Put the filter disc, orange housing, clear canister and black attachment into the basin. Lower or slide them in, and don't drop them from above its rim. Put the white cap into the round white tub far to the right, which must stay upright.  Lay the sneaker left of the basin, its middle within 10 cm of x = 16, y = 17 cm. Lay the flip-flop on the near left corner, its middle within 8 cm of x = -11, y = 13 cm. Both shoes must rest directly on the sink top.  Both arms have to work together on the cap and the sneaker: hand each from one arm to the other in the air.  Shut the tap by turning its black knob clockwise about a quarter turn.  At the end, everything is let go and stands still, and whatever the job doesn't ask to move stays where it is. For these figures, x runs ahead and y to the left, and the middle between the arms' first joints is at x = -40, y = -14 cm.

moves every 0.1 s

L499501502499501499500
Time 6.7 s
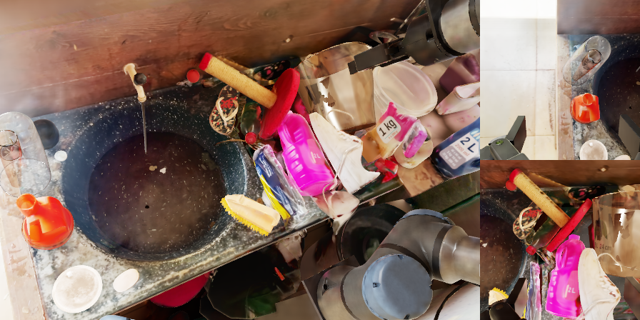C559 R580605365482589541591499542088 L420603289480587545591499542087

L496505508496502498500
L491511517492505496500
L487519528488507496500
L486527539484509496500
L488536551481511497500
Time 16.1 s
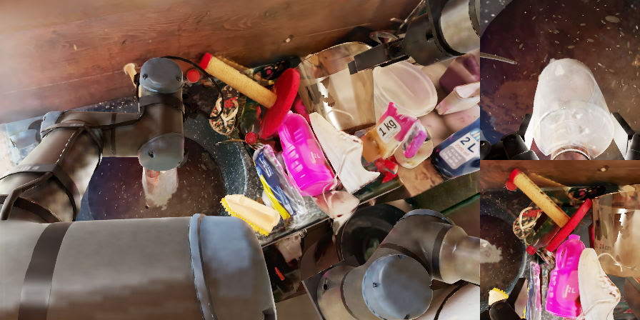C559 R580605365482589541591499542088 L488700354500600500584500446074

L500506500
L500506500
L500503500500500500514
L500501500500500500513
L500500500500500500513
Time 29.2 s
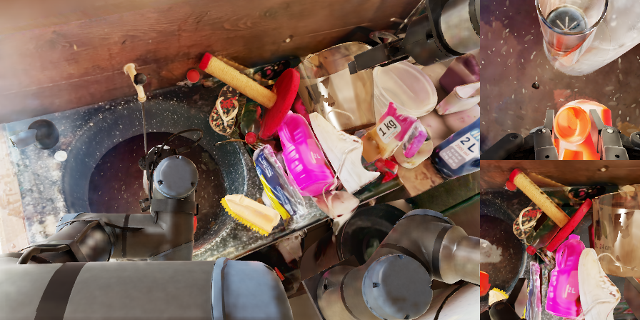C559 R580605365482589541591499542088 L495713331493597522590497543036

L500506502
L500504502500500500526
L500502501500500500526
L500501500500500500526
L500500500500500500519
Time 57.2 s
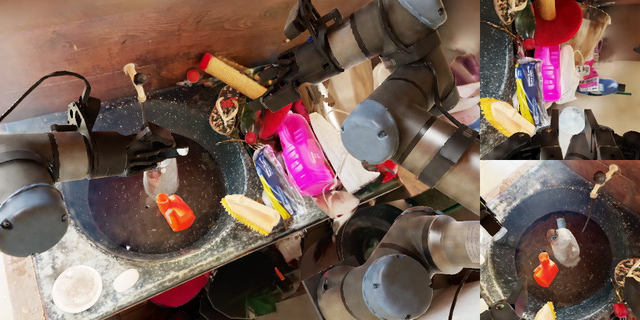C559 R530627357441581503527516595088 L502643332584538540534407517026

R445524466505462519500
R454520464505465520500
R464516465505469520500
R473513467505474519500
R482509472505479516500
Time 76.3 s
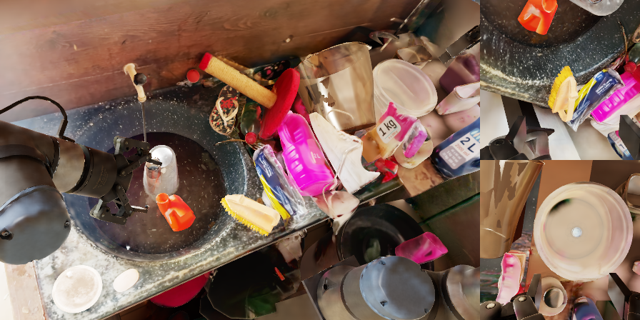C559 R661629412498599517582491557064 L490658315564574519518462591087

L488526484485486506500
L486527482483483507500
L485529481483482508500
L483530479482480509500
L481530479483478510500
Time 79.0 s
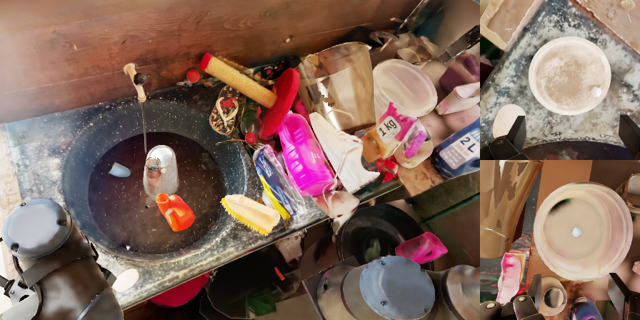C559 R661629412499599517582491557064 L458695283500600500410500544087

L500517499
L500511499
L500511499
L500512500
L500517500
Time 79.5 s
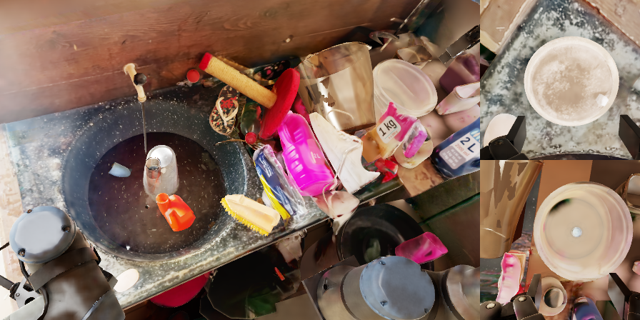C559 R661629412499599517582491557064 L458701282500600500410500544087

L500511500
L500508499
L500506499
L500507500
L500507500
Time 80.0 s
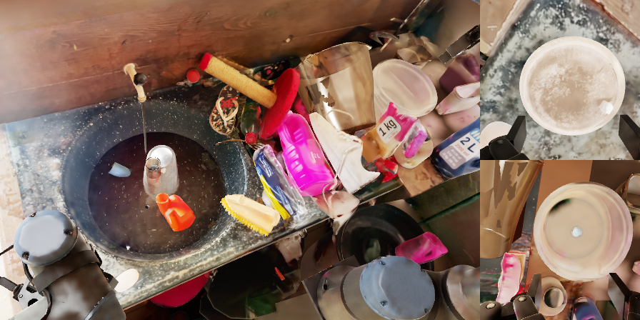C559 R661629412499599517582491557064 L458705282500600500410500544087

L501505500
L501504499
L501502500
hold
hold
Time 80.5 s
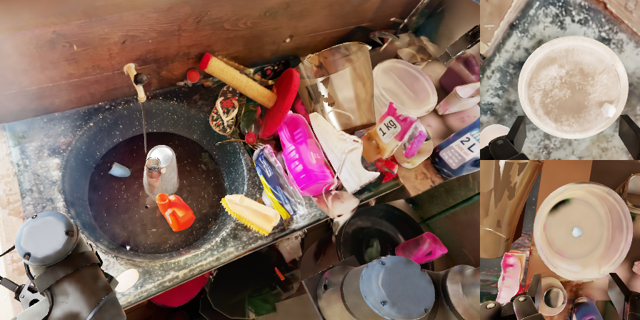C559 R661629412499599517582491557064 L458706282500600500410501544087

hold
L500501500500500500482
L500501500500500500482
L500501500500500500483
L500500500500500500491
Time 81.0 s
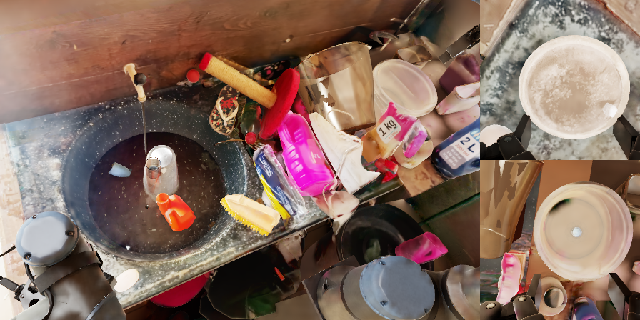C559 R661629412499599517582491557064 L458706282500600500410500544078

L500500500500500500491
L501500500500500500491
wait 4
L500494500
L500488501
L499483503
L499484504
L499485507
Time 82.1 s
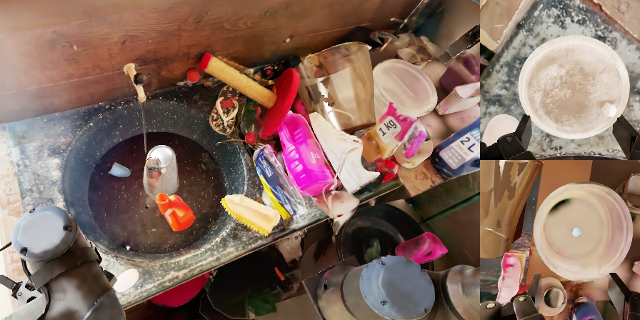C559 R661629412499599517582491557064 L458701283501600500410501544078

L500486510
L500486512
L500487512
L500488513
L500489514
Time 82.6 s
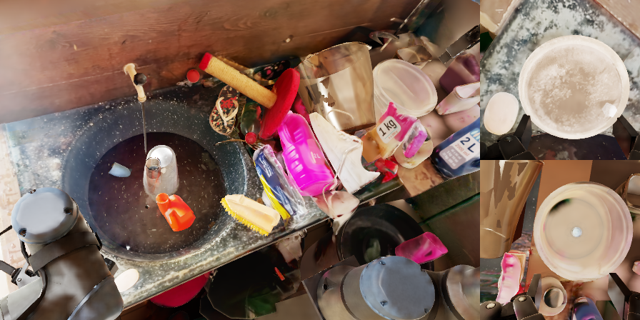C559 R661629412499599517582491557064 L459696288501600500410501544078

L501490514
L500491514
L501491515
L500491515
L501491515
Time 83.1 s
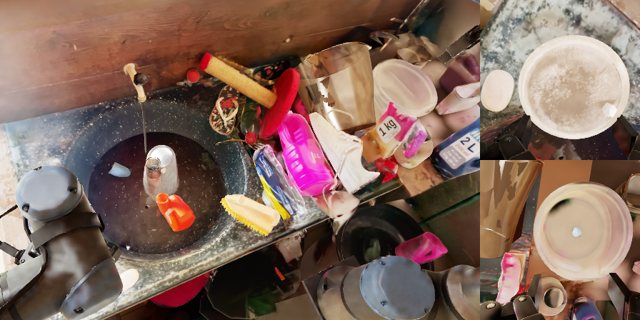C559 R661629412499599517582491557064 L460692294501600500410501544078

L500491514
L501491515
L500491515
L501491515
L500491514
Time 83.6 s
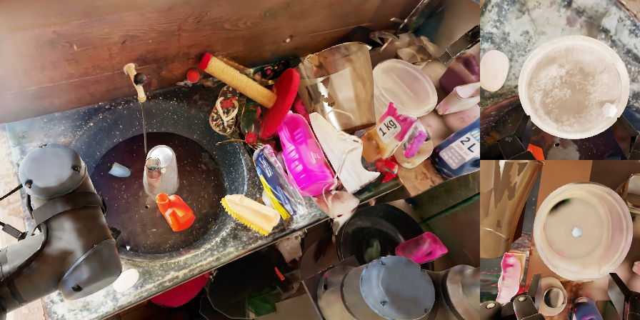C559 R661629412499599517582491557064 L460688300501600500410501544078

L501491515
L501491515
L501491515
L501491514
L500495510
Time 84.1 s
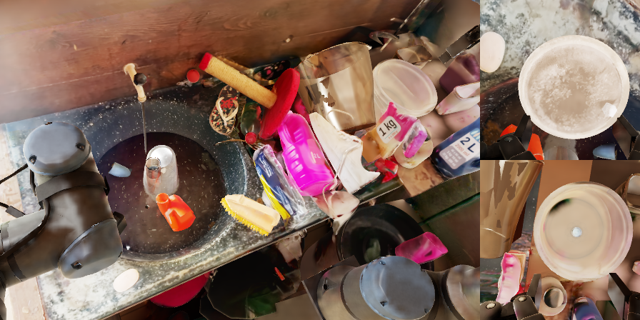C559 R661629412499599517582491557064 L461684306501600500410501544078

L499497505
hold
L499499501
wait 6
L500503504500501500490
L500512515500504500490
L502527529500509500490
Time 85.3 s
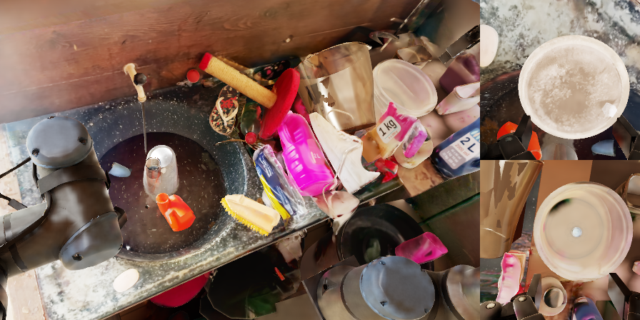C559 R661629412499599517582491557064 L461686310500600500412500547078

L506543541500513500490
L510556547500515500490
L515565547499516500490
L518569542499516500490
L520567534499514500490
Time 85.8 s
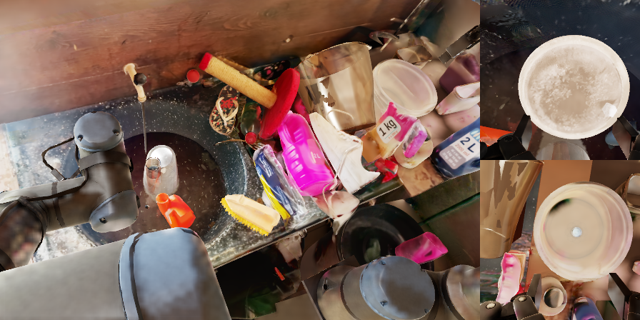C559 R661629412499599517582491557064 L466713331500600500425500566078

L518557524500511499490
L513539514500508499490
L507518505500504500490
L502505501
hold
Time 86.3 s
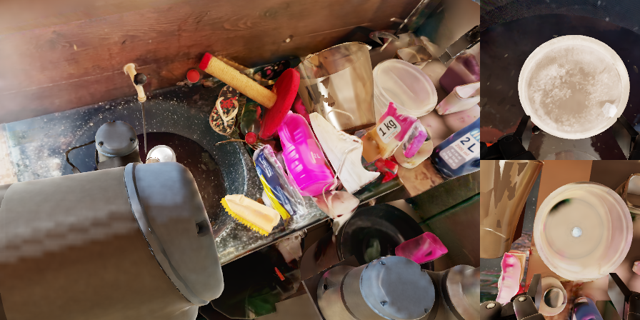C559 R661629412499599517582491557064 L470725336500600500431500572078

hold
hold
L500507499
L500513498
L499517498
L499516497
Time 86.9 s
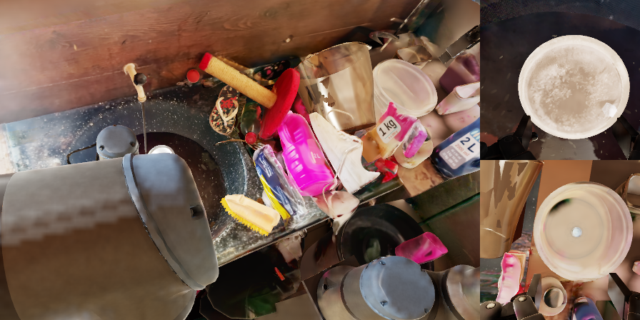C559 R661629412499599517582491557064 L470729336500600500431500572078

L499514498
L500513497
L500510498
L500509498
L499508498
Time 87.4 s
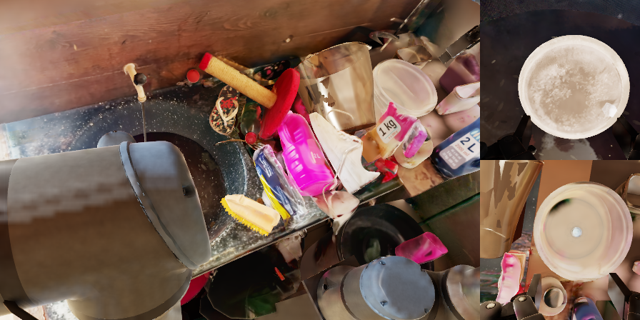C559 R661629412499599517582491557064 L470734335500600500431500572078

L499508498
L499505498499500499514
L500503498499500499510
L500501499500500500510
hold
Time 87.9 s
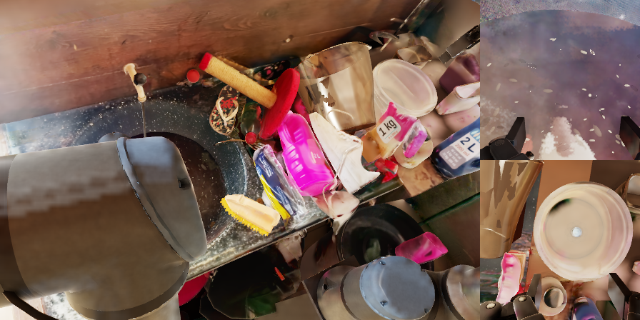C559 R661629412499599517582491557064 L469735335501600500431501572087

hold
L501501498
L501501499
hold
hold
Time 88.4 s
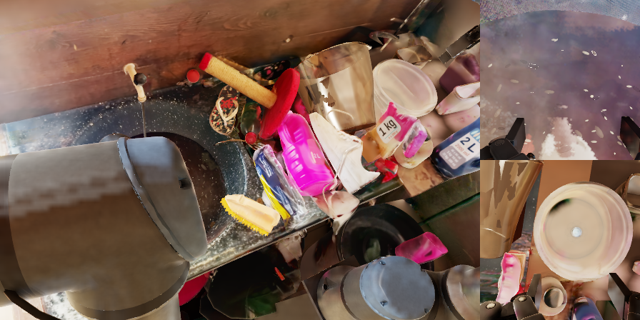C559 R661629412499599517582491557064 L469735335500600500431500572087

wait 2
L500494500500500500495
L500488500500500500495
L500483500500500500495
L500488500
L500488499500500500495
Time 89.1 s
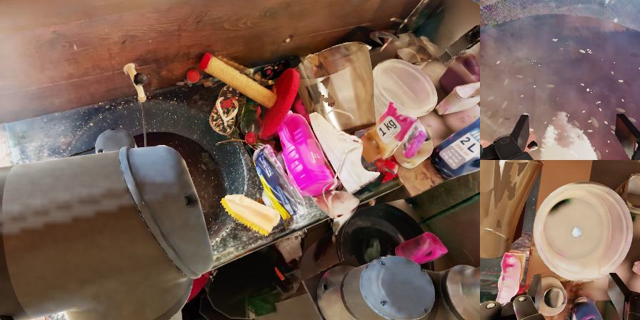C559 R661629412499599517582491557064 L469731335500600500431500572082

L500487498500500500495
L500483497
L499483497
L499483496
L498483496
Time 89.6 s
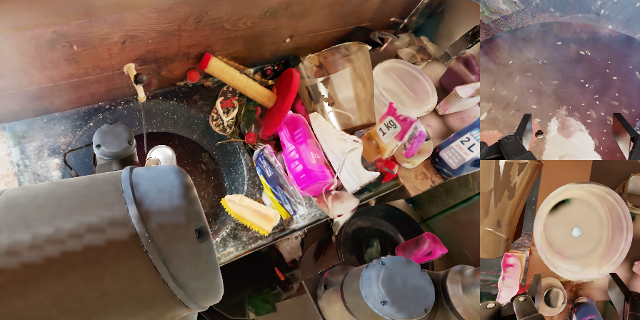C559 R661629412499599517582491557064 L469724334500600500431500572077

L499489497
L498490496
L499489495
L498484494
L499489496
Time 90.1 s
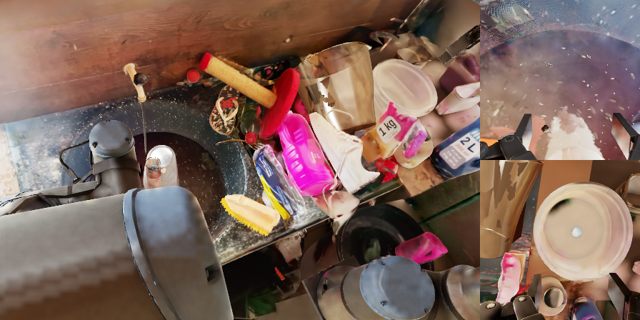C559 R661629412499599517582491557064 L469719332500600500431500572077

L499495498
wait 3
L499498501
L500496501501502500500
L502492503502505499500
L504489504504509499500
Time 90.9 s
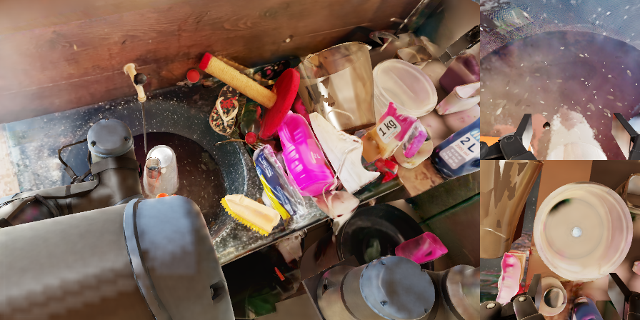C559 R661629412499599517582491557064 L469716332501600501434499575077

L505485505505511499500
L506482505506514500500
L507478506507516500500
L509475506508519501500
L510472507509521501500
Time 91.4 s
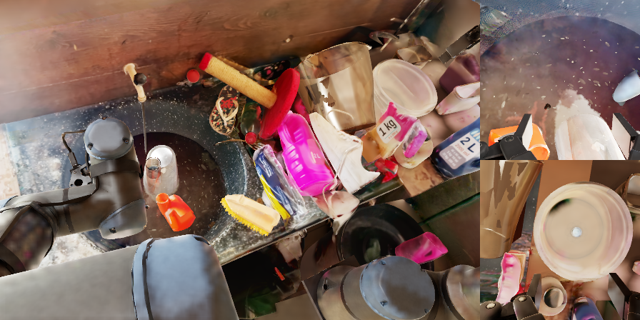C559 R661629412499599517582491557064 L472707334502599511454491588077

L511469507510523502500
L512467506511525503500
L513465505512526504500
L514463504512528505500
L515462504513529506500
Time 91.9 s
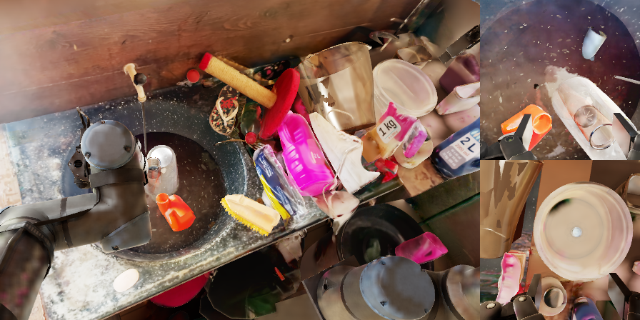C559 R661629412499599517582491557064 L478691337505596528494473596077

L516461503513530507500
L517460501514530508500
L517459499514530510500
L518459498515530511500
L518459497516530513500
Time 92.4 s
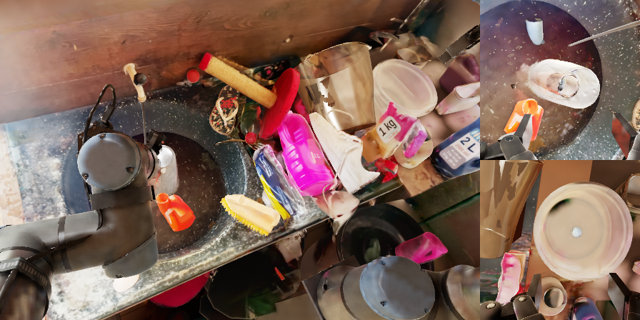C559 R661629412499599517582491557064 L484675337508590544537457582077

L518459495516530513500
L519460493516529515500
L519461492515528515500
L518463491516527516500
L517464490515526516500
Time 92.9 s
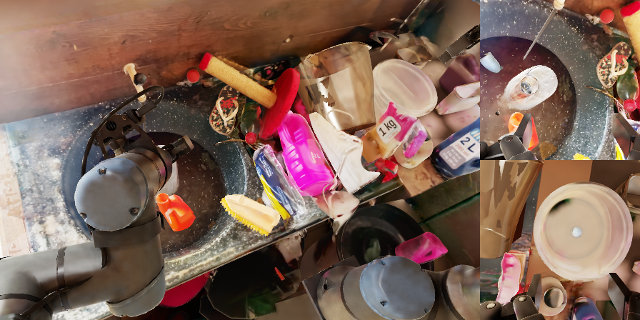C559 R661629412499599517582491557064 L493655334513577562581455539077

L517466489515524517500
L517468489515522517500
L517470488515521516500
L515473488514520516500
L514475488512518515500
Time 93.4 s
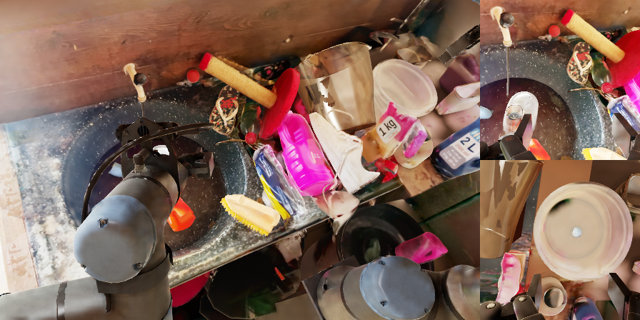C559 R661629412499599517582491557064 L500641329518566573597475500077

L512478489511516515500
L512480490510514513500
L511483491510512512500
L509486492508510509500
L508489493507508508500
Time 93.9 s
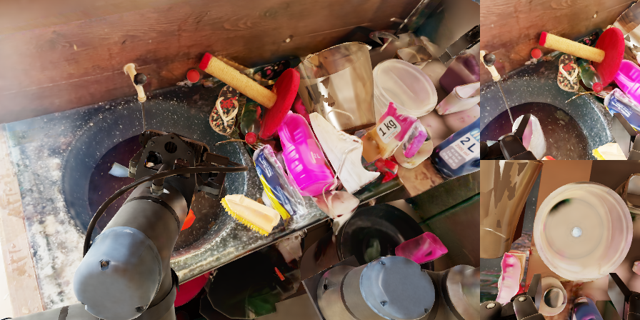C559 R661629412499599517582491557064 L505633324521558579597495478077

L505492494505506506500
L503495496503503504500
L501498498
hold
hold
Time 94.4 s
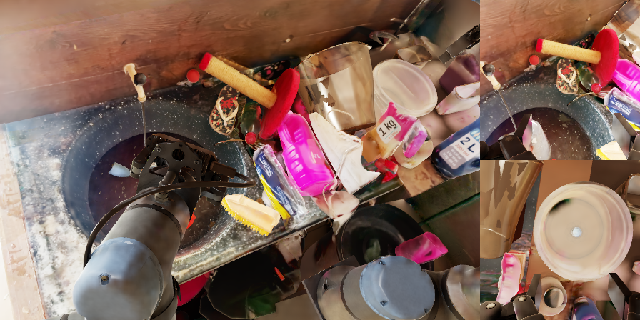C559 R661629412499599517582491557064 L506631323521556580597500474077

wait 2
R494504496500500502500
R479515483497500506500
R457531464494500511500
R439543444491500515500
R428551429489501518500
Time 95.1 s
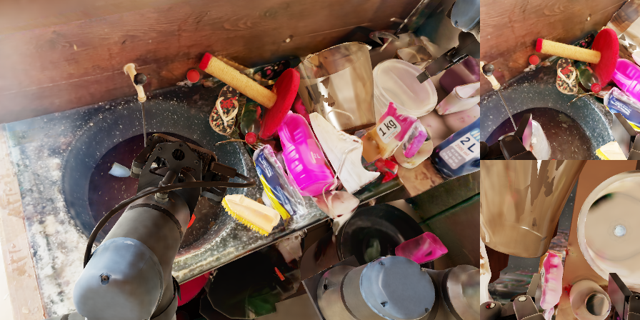C559 R645641397484598508582508557064 L506631323521556580597500474077

R426552420488502519500
R430550417487503518500
R440543422488503516500
R453534435489503513500
R471521457493502508500
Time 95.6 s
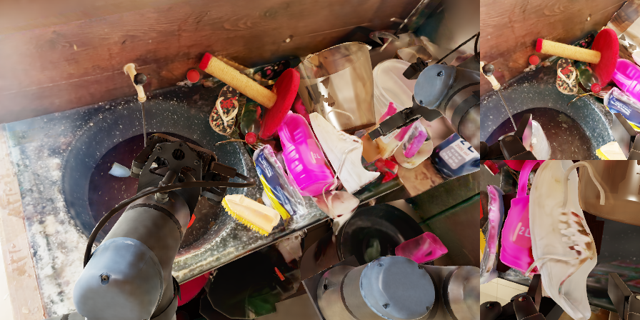C559 R617661364460591492578539549064 L506631323521556580597500474077

R487509481497501504500
R497501496
hold
hold
hold
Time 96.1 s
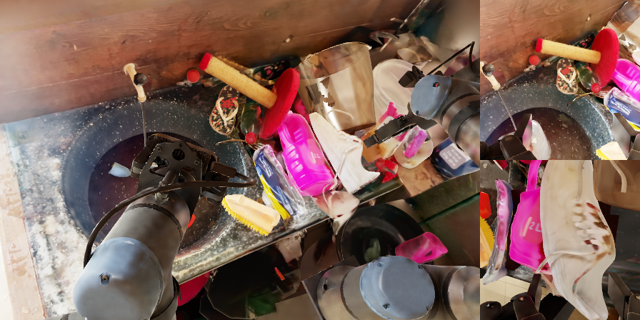C559 R615663361458590490577541548064 L506631323521556580597500474077

R500506500497499502513
R500511501494499505513
R500516502491498507513
R500515502492499507500
R500515502492498507511
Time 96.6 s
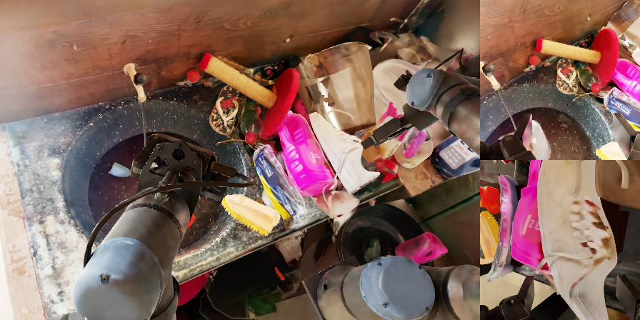C559 R615668361451585481573552545077 L506631323521556580597500474077

R499515501493499507511
R499516501493498507511
R499515500493499506500
R496514499496499503500
R493513498
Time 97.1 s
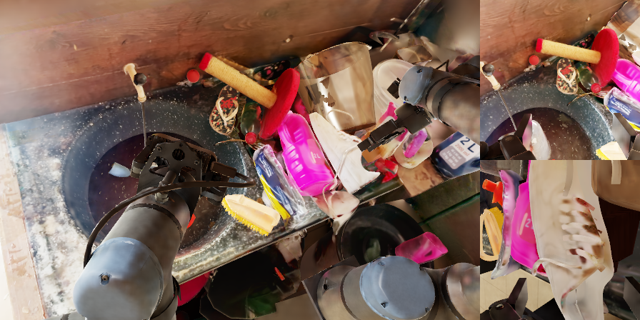C559 R615674361445578472567562541087 L506631323521556580597500474077

R491513496
R491512496
R491513495
R490514495
R494509497
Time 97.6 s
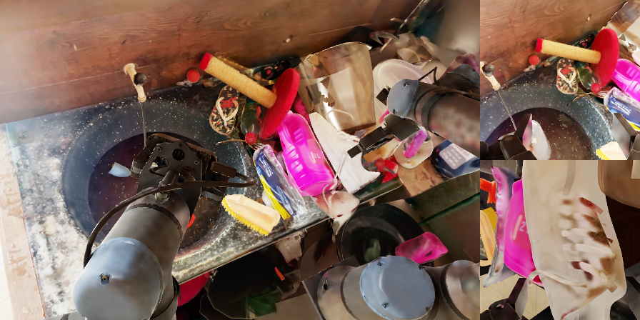C559 R611680359445579472567561541087 L506631323521556580597500474077

R495507497
R495507497
R495506497500500500483
R498503499500500500483
R500500500500500500483
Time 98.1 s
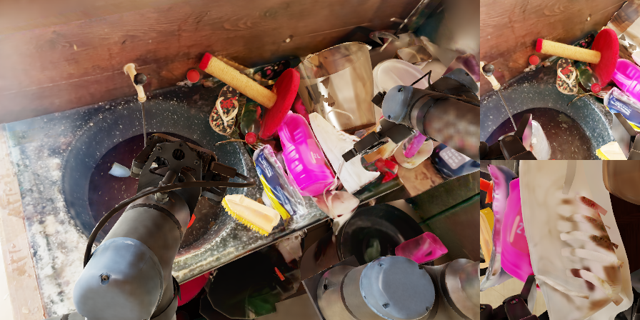C559 R609682358445579472567561541072 L506631323521556580597500474077

hold
hold
hold
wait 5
R500498500500500500493
R500495500500500500493
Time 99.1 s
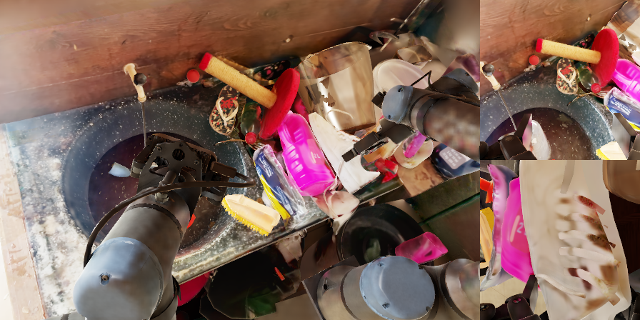C559 R609682358445579472567561541068 L506631323521556580597500474077

R500492500500500500484
R499490500500500501488
R499490501500500500478
R500490501500500500486
R500488501500500500460
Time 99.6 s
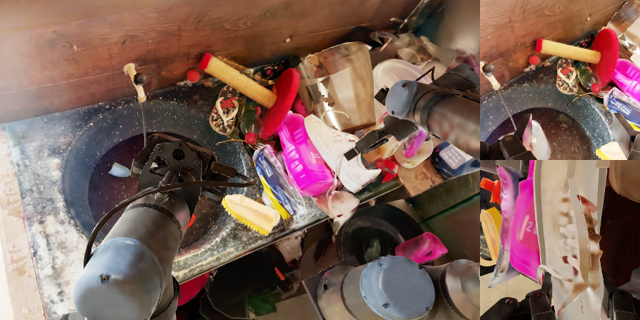C559 R609679358445578471567562541043 L506631323521556580597500474077

R500486501501500500460
R500484500501500500460
R500483499501500500461
R500483498500500500466
R500484498500500500466
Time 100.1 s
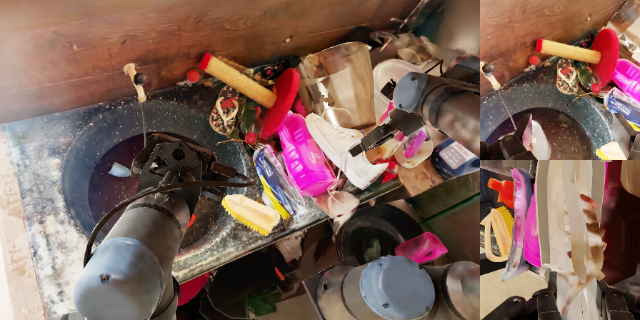C559 R609672357445579472567562541034 L506631323521556580597500474077

R500484498501501499466
R500484497502502498490
R501483497503502496490
R501488496502501497490
R501488496504503494490
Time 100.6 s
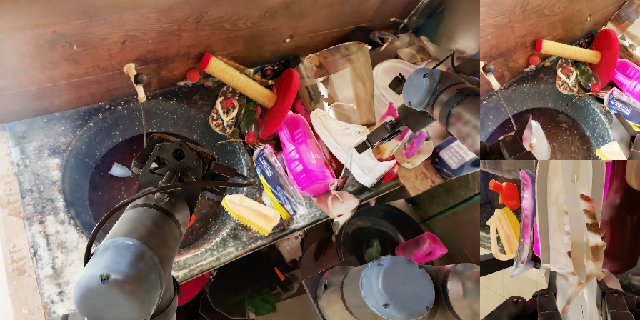C559 R609665356448581475570558541034 L506631323521556580597500474077

R501488496506505490490
R501487496507506489490
R501488495507506489490
R501487494507506489490
R501487495507506489490
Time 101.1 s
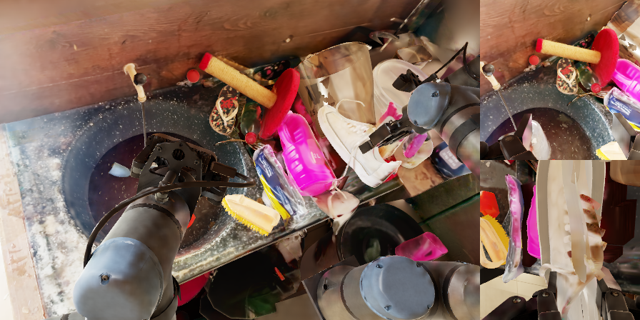C559 R610660354461591488583540539034 L506631323521556580597500474077

R501487495507506489490
R502487495507506488490
R501488494507505489490
R502488495507506489490
R502487494507506489490
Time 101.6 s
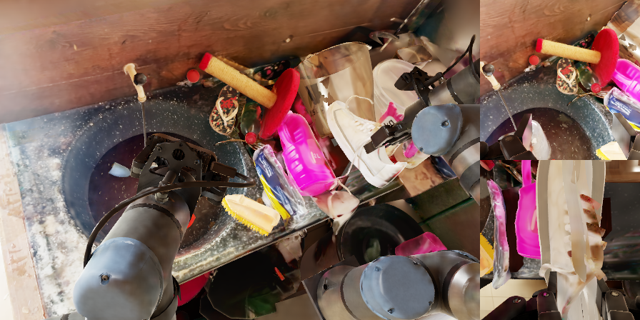C559 R610655352475597500591523535034 L506631323521556580597500474077

R502487495507506489490
R502487494506505489490
R502487494507506488490
R501487495507506489490
R501493497504504494490
